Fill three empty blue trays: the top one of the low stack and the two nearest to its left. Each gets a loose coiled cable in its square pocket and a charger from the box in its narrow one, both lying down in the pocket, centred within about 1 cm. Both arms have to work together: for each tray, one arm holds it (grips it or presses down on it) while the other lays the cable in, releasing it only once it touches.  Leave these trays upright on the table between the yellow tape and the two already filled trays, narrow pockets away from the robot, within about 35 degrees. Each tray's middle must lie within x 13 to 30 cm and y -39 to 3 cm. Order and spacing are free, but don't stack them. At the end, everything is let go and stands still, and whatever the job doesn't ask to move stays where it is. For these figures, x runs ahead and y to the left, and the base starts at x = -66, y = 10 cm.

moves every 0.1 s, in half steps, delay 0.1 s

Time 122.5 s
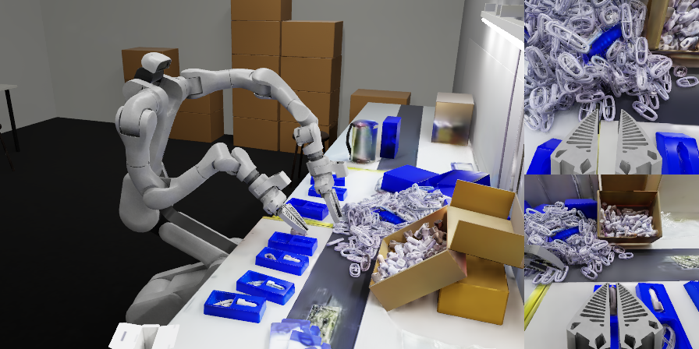C520 R536693623571565473464501407014e404662651 L571698658535593487467499406046e499572725 E500527

R488506523e478496514
R496500509
hold
hold
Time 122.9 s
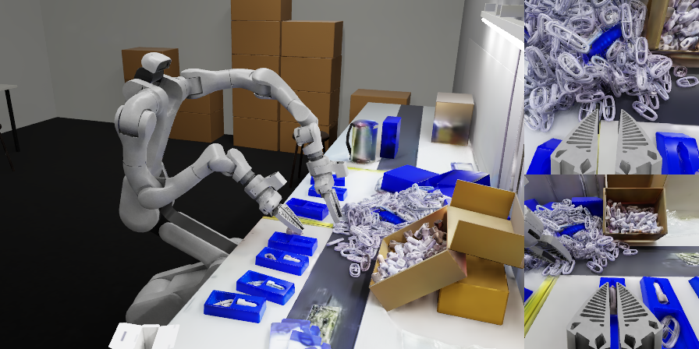C520 R535694626572565475466502406014e400662652 L571698658535593487467499406046e499573724 E500527

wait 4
R509506496 L509512494500498500495
R519514492 L517522491500496500495
R528516489500502498500 L516532487500494500500
R538508485 L515538485500494502500
R535506483 L508534486
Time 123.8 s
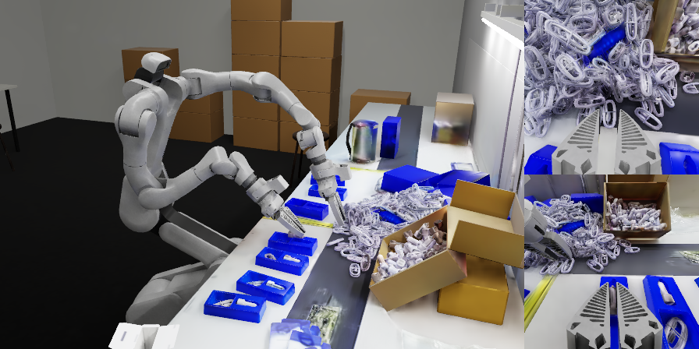C520 R537699626571566476466502406014e401662651 L577702657536592489472499404041e499577720 E500527

R532506484 L498530490
R522506488498502498500 L495524495
R514504489 L496520499
R511502492 L494518499
